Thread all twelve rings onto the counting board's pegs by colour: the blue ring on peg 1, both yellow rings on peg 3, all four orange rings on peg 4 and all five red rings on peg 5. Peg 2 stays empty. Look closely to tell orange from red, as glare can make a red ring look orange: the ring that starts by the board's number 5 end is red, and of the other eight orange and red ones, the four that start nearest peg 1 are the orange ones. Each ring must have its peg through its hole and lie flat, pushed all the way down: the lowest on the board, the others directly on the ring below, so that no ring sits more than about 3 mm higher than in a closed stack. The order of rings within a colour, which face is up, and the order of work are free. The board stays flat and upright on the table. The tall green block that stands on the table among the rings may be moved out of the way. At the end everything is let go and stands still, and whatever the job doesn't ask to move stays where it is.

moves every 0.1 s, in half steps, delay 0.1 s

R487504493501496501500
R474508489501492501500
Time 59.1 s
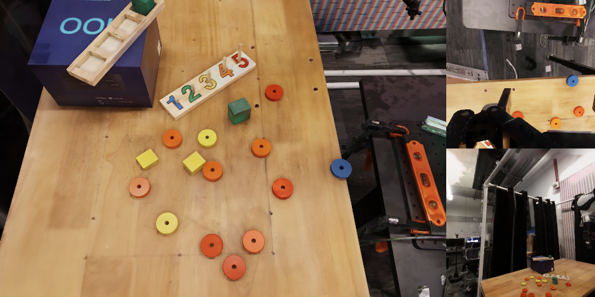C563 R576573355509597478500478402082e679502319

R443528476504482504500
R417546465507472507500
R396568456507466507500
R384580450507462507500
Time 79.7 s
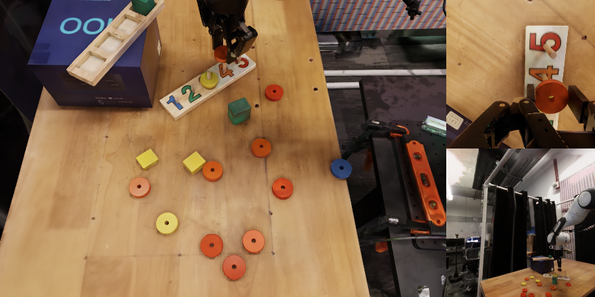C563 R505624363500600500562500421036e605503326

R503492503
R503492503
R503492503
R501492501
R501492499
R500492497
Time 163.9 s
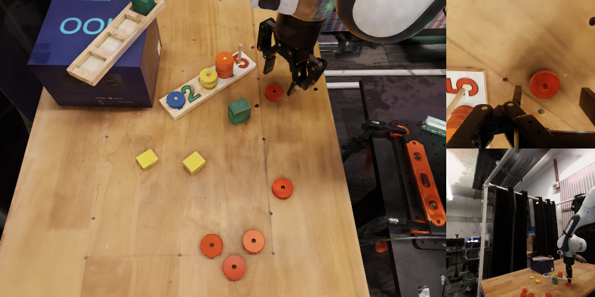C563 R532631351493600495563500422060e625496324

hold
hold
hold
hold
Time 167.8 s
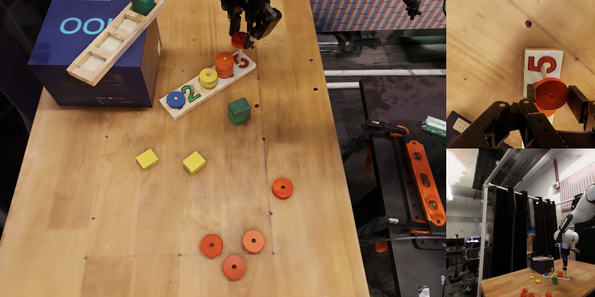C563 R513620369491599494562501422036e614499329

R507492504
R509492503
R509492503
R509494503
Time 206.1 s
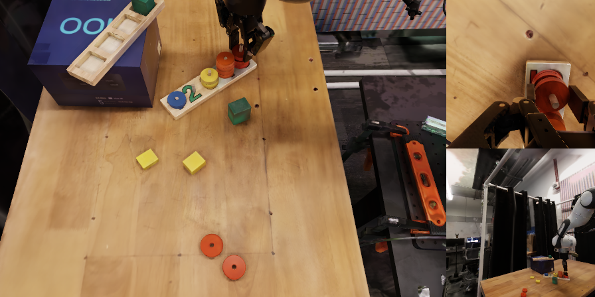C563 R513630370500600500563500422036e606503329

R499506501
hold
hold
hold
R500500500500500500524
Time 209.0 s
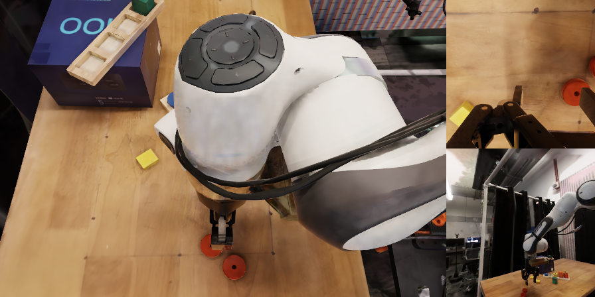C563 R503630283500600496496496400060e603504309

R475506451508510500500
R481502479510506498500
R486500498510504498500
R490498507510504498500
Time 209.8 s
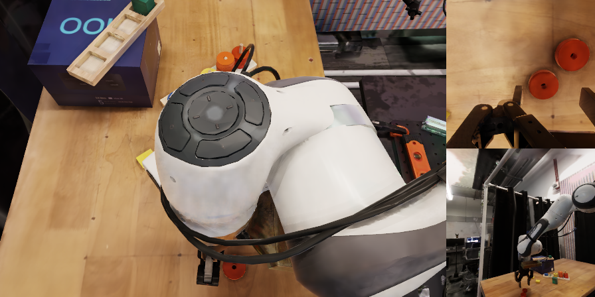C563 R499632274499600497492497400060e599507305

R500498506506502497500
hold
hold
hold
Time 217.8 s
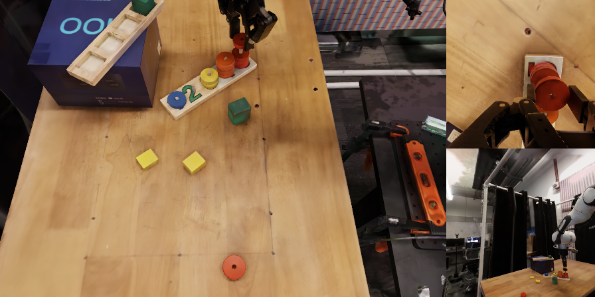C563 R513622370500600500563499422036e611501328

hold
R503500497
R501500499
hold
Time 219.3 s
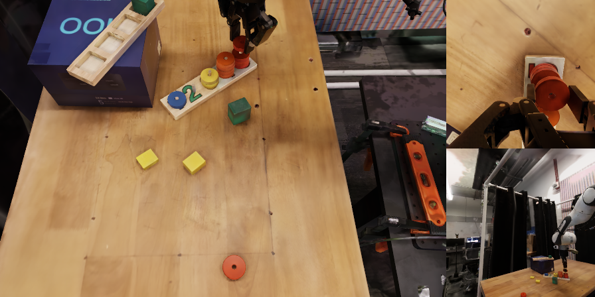C563 R514624369499600500562500422036e610501328

R497524500
R497522503
R497518503
R497516503
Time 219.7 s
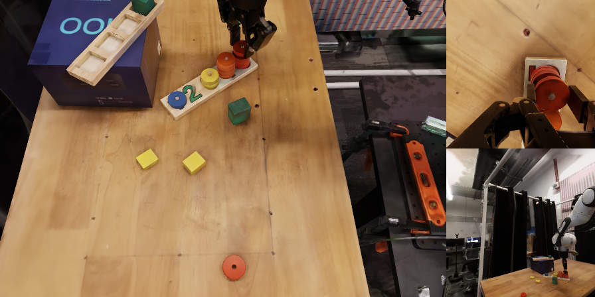C563 R514627369500600500562500422036e609502329

R497512503
R497508503
R497506503
R497504503
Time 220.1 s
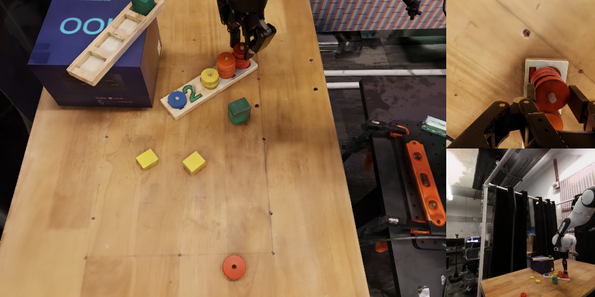C563 R514628369500600500562500422036e608502329

R497504503
R497504503
R497502503
R496500502
R496498502
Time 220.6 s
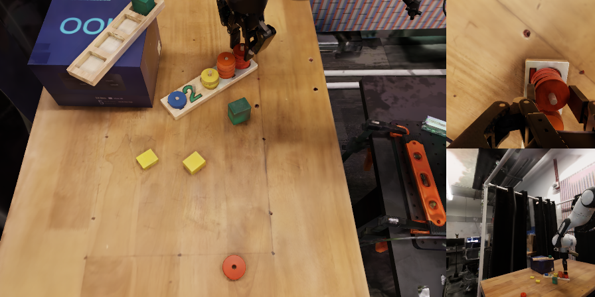C563 R514629369500600500563500422036e608502329

R496498502
R496498502
hold
hold
hold
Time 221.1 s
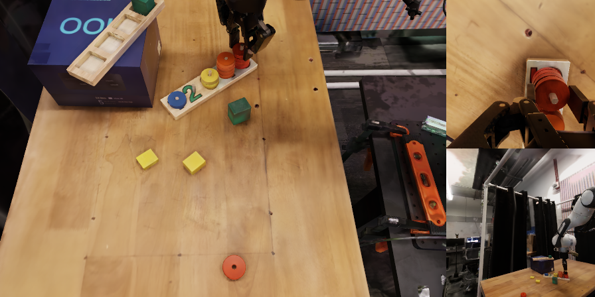C563 R513628369500600500563500422036e608502329

R500498500500500500524
R501496499500500500524
R501494499500500500524
R501494499500500500517
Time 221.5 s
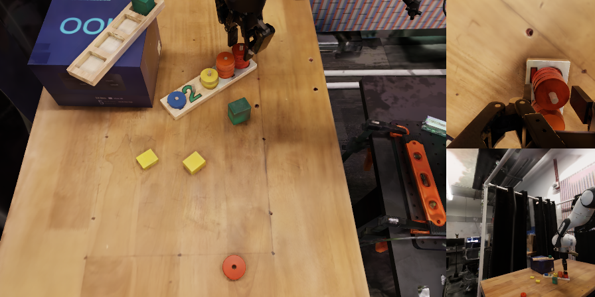C563 R513628370500600500563500422047e607502329

R503480500500500500508
R504468498
R505460477
R510456454
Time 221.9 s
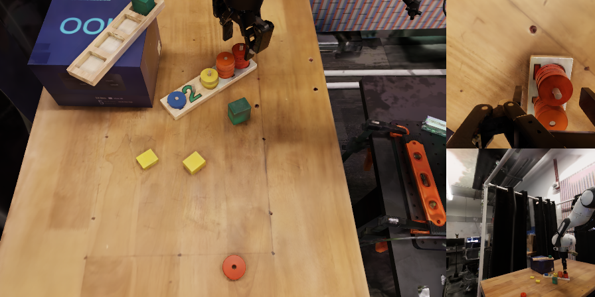C563 R512627370499600500563501422060e608502329

R512462412
R513472379
R516486355
R522496347503504494500
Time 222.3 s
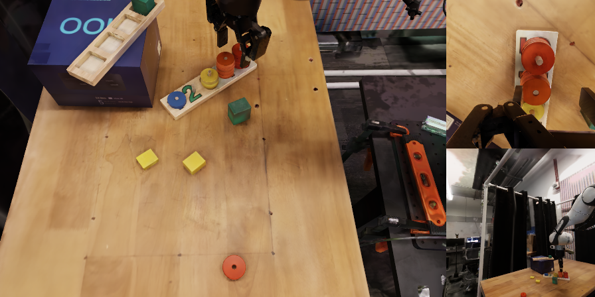C563 R509623359498600499564500423060e610501326

R525504349504504496500
R525506358506504497500
R522508364507504498500
R519510367508504500500
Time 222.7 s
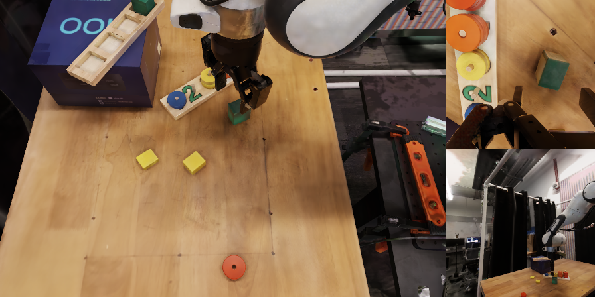C563 R508625334500600497564497423060e611500321

R517510369508502500500
R514512370507502501500
R510514371509504503500
R508518372509504503500
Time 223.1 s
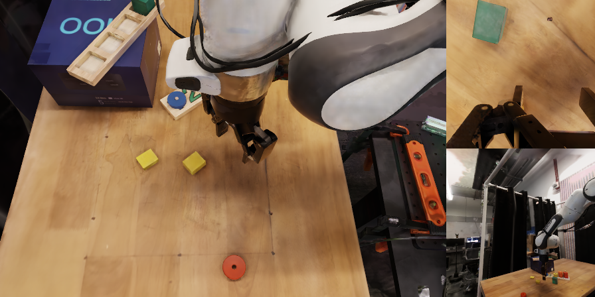C563 R509626311501600496564497423060e611500317

R505522373509504503500
R501524371507502501500
R496522374507502501500
R489520376509504503500
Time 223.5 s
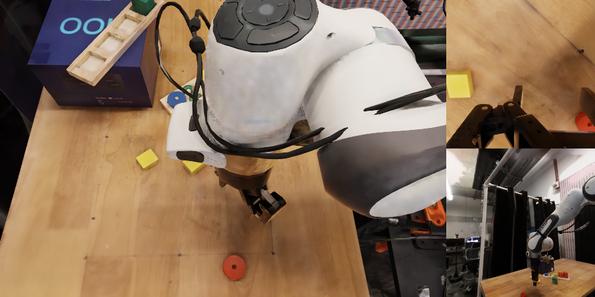C563 R510629289501600496564497423060e609501312

R486518390509504503500
R486514404509504503500
R487512432509502503500
R489508456509502503500
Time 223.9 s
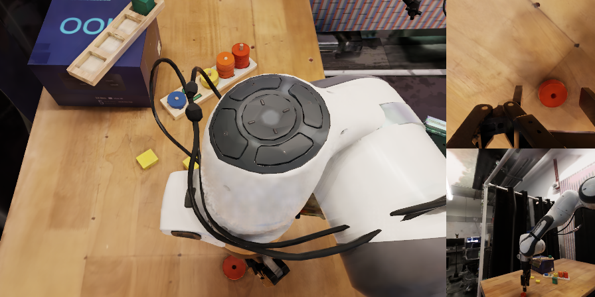C563 R509631270501600496564497423060e605503307

R491504483509504503500
R493502499507504501500
R496500507508504500500
R499500510508502500500
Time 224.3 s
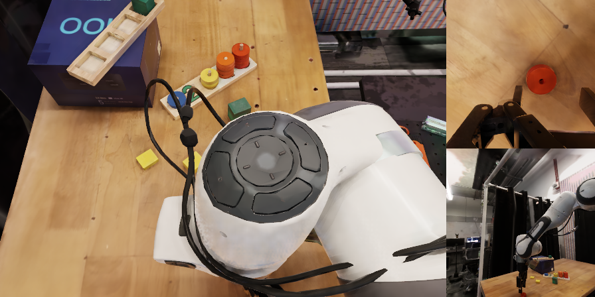C563 R508631265500600496563497423060e603505305

R502502510508502500500
R503502511508502500500
R504500510508502500500
R504500507
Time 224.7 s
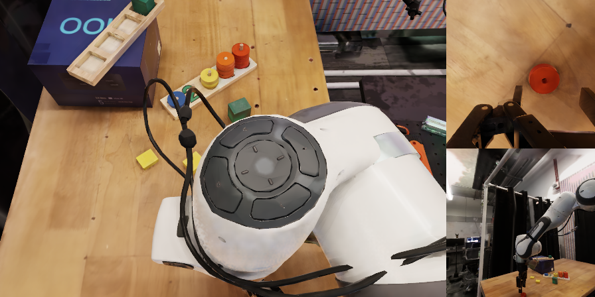C563 R508632266500600498563499422060e603505305

R504498504
hold
hold
hold
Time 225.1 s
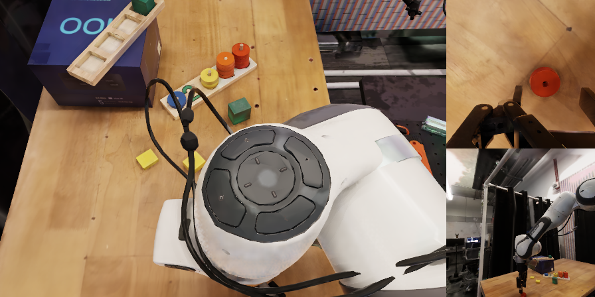C563 R508632266500600500563500422060e603505305

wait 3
R501506501
R501514501
R501524501
R501534501
R501540501
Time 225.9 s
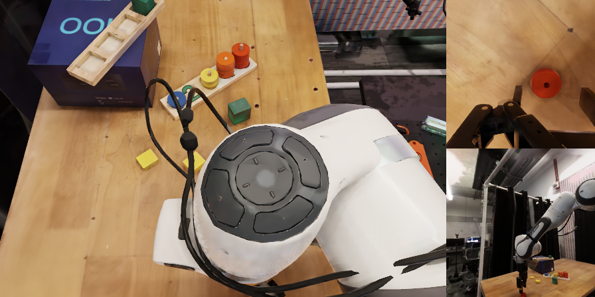C563 R508632267501600501563500422060e602505305

R499540499
R496534499
R494528497
R494520497497500506500
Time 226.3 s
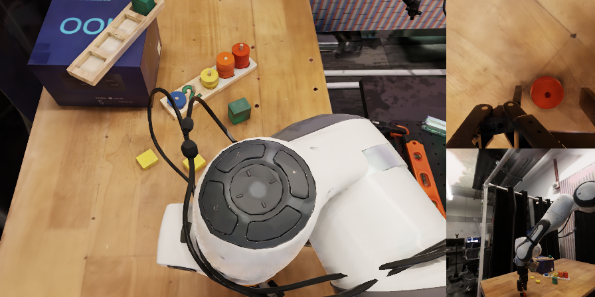C563 R509636267502600501563500422060e600507304

R493514496497500506500
R494512497497500506492
R494512497497500506492
R494512497496500504489
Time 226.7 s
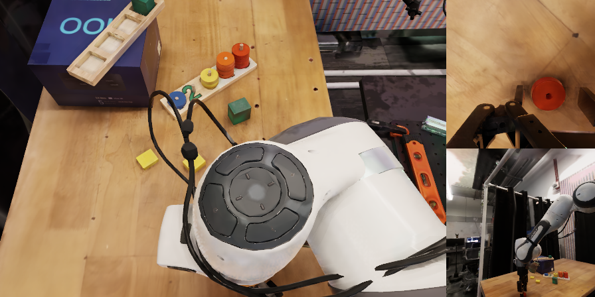C563 R509637267502600501563500422054e600507304

R496512499496500504495
R499512499497500503491
R500508500499500501495
R500504500499500501460
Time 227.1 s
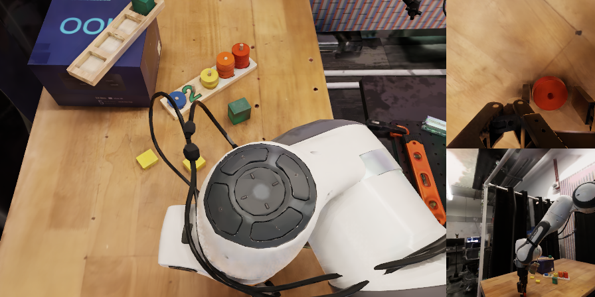C563 R508639267500600501563500422043e599507304

R500500500500500500460
R500498500500500500462
R500500500500500500464
R500484506500500500464
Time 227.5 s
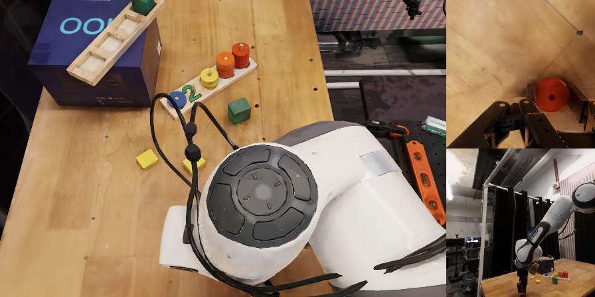C563 R508639267500600500563500422036e599507304

R502470513500500500464
R504454548
R508438582
R516432620
R525432645
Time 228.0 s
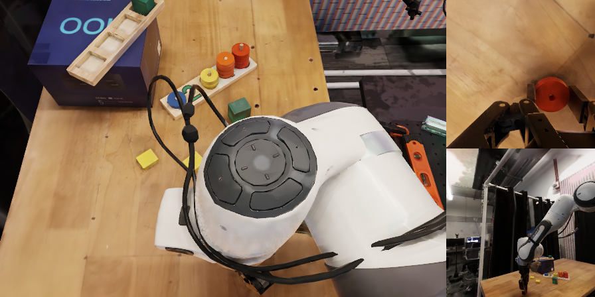C563 R506635273498600500562502421036e602506306

R532438652
R536444650497498494490
R539452645496498493490
R537456641494498494490
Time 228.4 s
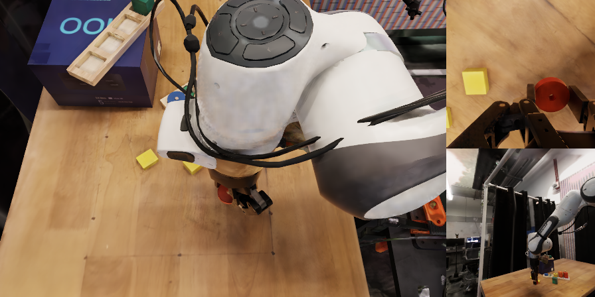C563 R506628297498600502562503421036e608501313

R534460638494498494490
R532462638496498496490
R530464636496498496490
R530466636493498496490
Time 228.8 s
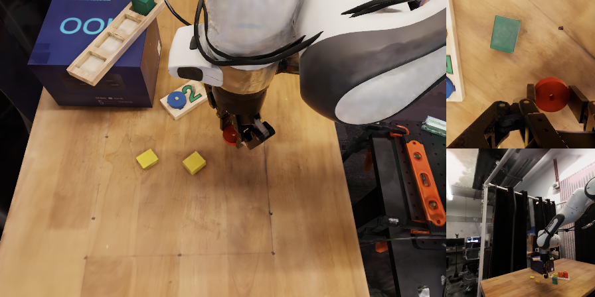C563 R509624321498600503561503421036e613499318

R527470637493496496490
R526472635493496496490
R522476634493496496490
R516478631493498496490
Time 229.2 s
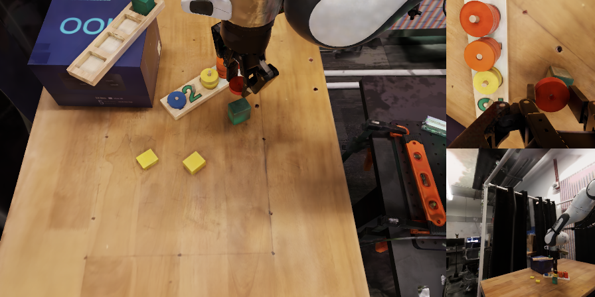C563 R512621345499600503561503421036e615498323

R508484616494498497490
R502490602494498497490
R498498572493496496490
R493502548493496496490
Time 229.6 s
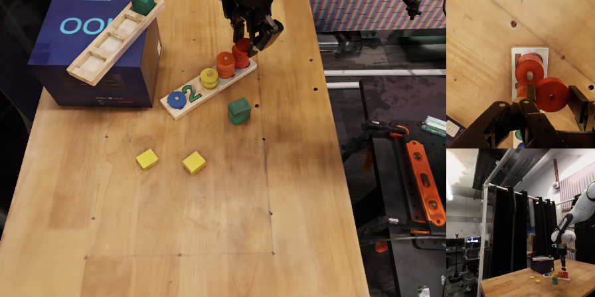C563 R515619365498600503561504421036e615499326

R489502523493496496490
R489500506491496497490
R489498495491498497490
R491496492491498497490
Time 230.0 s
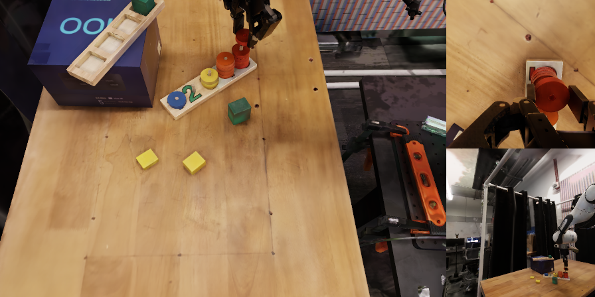C563 R515620371499600503561503421036e613500328

R493494493494498497490
R493494493494498497490
R494494494494498497490
R496496496
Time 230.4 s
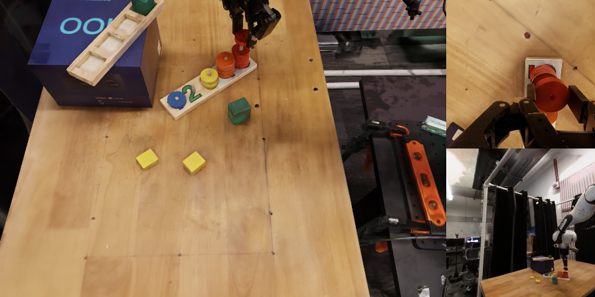C563 R515620370499600501561501421036e613500328

hold
hold
hold
hold
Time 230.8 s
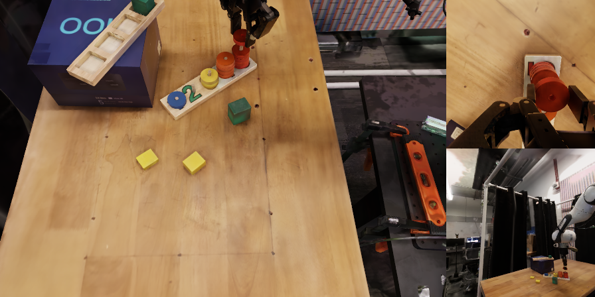C563 R514620370500600500562500422036e612500328

hold
R501502499
R501504499
R501508499
R501510499
R500512500
R500512500
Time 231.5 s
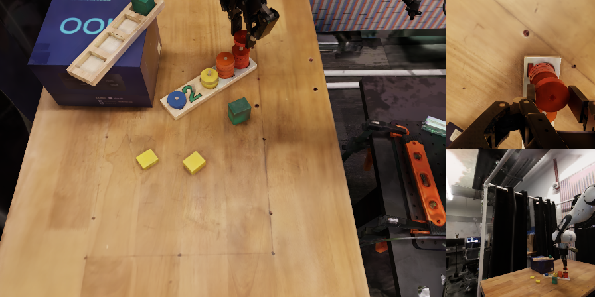C563 R514620370501600500562499421036e612500328

R499510499
R497508500
R497506500
R496504502
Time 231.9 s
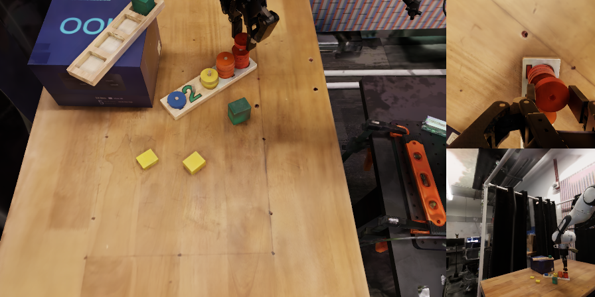C563 R515622369502600499562498421036e611501328

R496504502
R496504502
R496504502
R499504501
R500504500
R501504499
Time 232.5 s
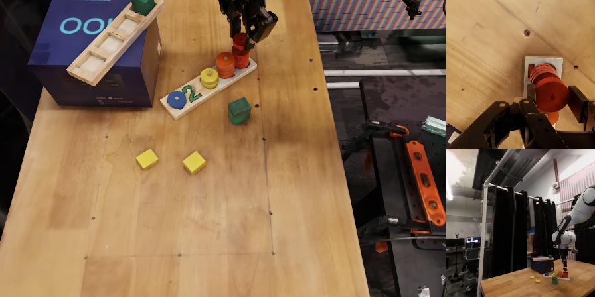C563 R514622370501600500562499421036e611501328

R504504498
R504502498
R503502500
hold
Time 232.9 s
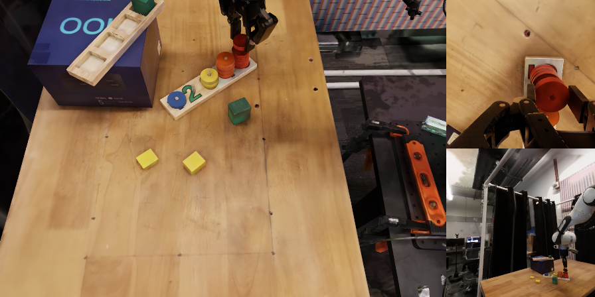C563 R514623370500600500562500421036e611501328

hold
R501500499
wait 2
R500502500
R500504500
R500508500
R500510500
R500514500
R500518500
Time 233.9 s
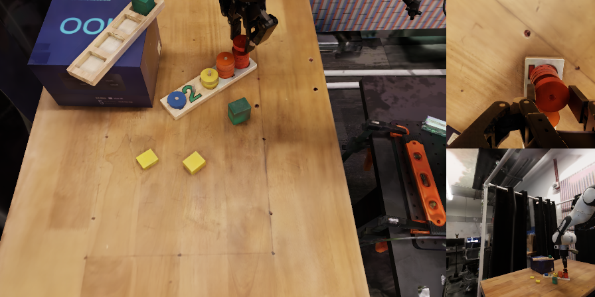C563 R514623370500600500562500421036e610501328

R500518500
R499518501
R497514503
R496510502
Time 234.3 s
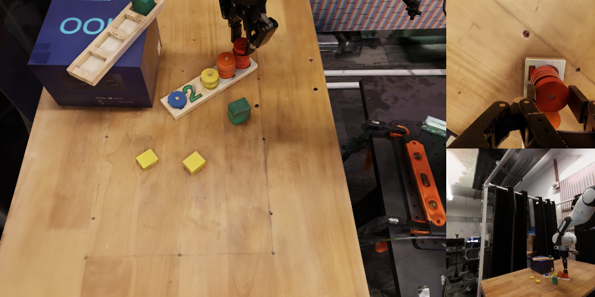C563 R514625369500600500562500421036e610501328

R496506502
R496504502
R497504503
R497504503
R497504503
R496504502
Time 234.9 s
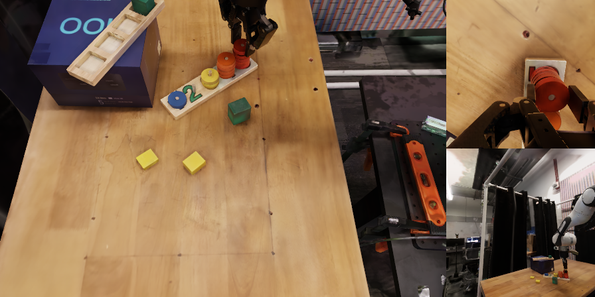C563 R514626369500600500562500421036e609501329

R496502502
R496500502
R496498502
R496498502
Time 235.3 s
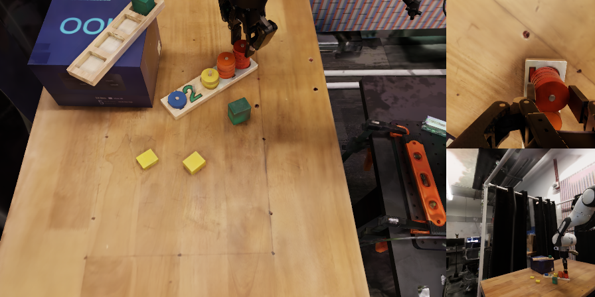C563 R514626369500600500562500421036e609502329

hold
hold
R500498500500500500524
R500498500500500500524
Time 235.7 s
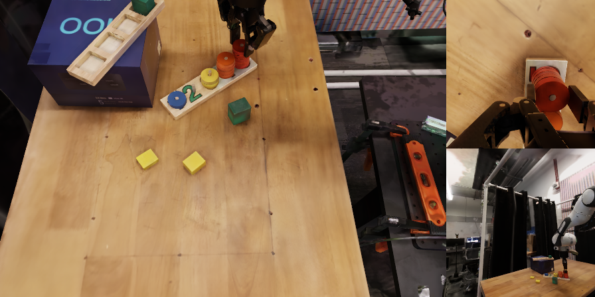C563 R514626370500600500562500421036e609502329

R501496499500500500524
R501496499500500500518
R503480500500500500508
R504464498
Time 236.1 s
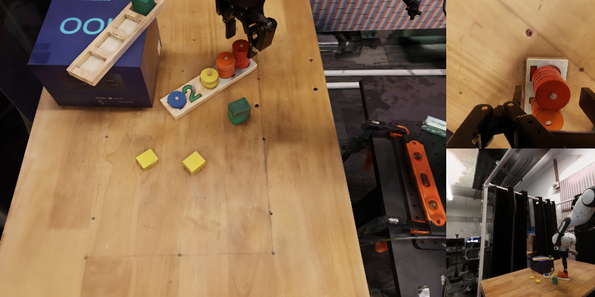C563 R513626370500600500562500421060e609502329

R525432497
R548404493
R572392491
R588392492
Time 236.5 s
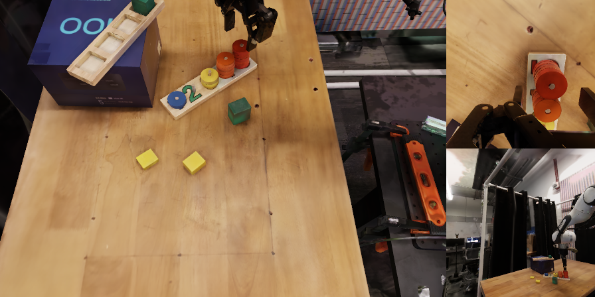C563 R513619370499600499562500421059e613500328

R590418492
R588448492
R571476493504500496500
R554492496504500496500
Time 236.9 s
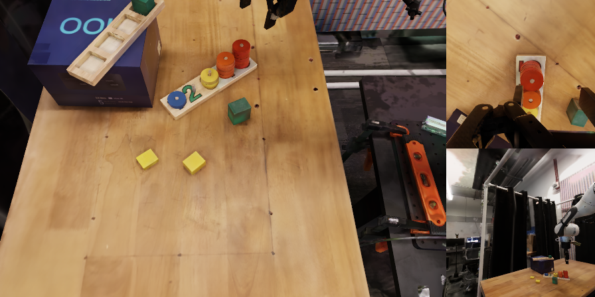C563 R520606369497600498562500421059e624496326

R541500498504500493500
R534500499506500494500
R531498502506500494500
R528498502506500494500
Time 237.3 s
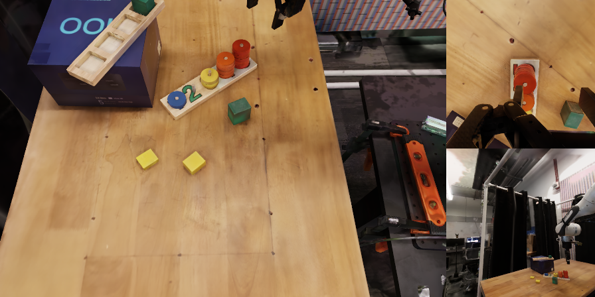C563 R523606368498600498562500422059e627495326

R525496499
R518494498
R510494496
R504496496
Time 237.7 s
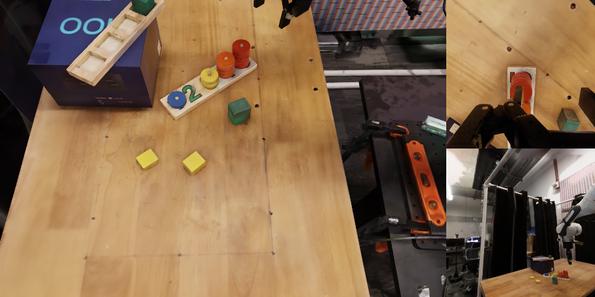C563 R526606369500600500562500422059e628495326

hold
R496502499
R496504502
R496504502
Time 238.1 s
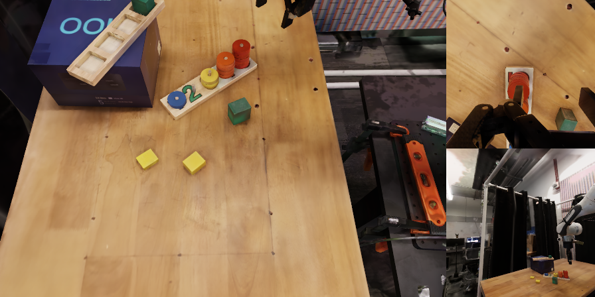C563 R527605368500600500562500422059e629495325

R497504503
R496504502
R496504502
R496504502
R496504502
R496502502
R496500502
R496500502
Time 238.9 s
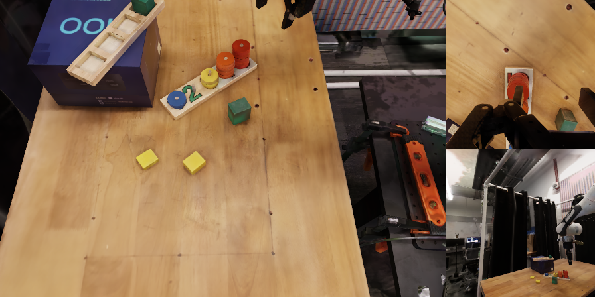C563 R527606368500600500562500422059e629495326

R494498503
R494498503
R494498503
R496498502
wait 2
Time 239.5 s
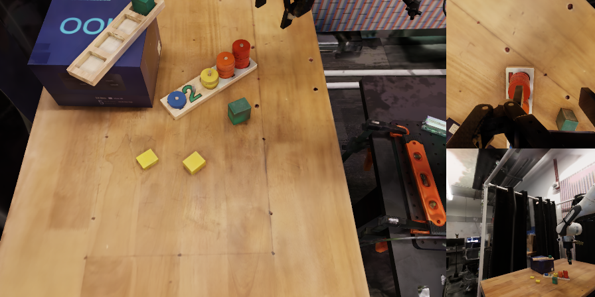C563 R526606368500600500562500421059e629495326

hold
hold
hold
hold
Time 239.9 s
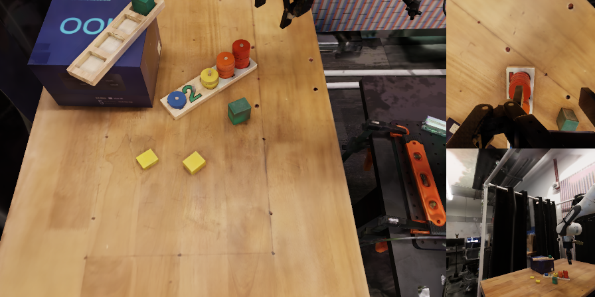C563 R526606369500600500562500421059e629495326

hold
hold
hold
hold
